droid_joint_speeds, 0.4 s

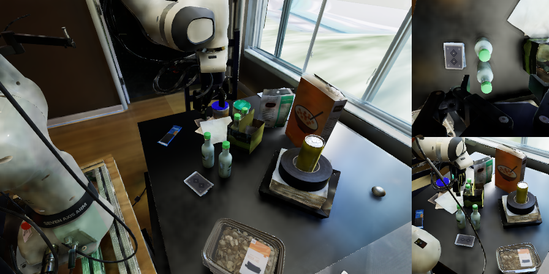R joints -3 -5 12 -145 -1 140 85, 453 64 252, 1 -1 -100, 96 26 1, 86. Camera 142 -403 627, 39 65 -65, 85 -53 -2

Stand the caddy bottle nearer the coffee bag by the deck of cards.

[0.00, 0.00, 0.00, -0.01, -0.01, 0.01, 0.01, 0.00]
